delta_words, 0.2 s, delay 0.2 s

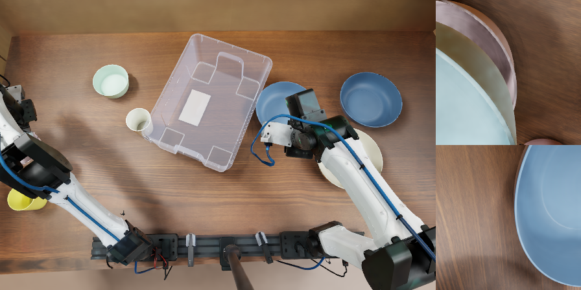R 207 748 257, 4 95 31, 15 -31 94, 40. L -558 776 297, -18 98 -9, 90 20 40, 3. Camera 898, 0 95 30, 100 0 0

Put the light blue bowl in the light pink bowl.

R left 2 down 3 away 5 tipaway 1 ccw 1 tipright 1 close 1 L down 9 near 2 tipaway 0 close 3
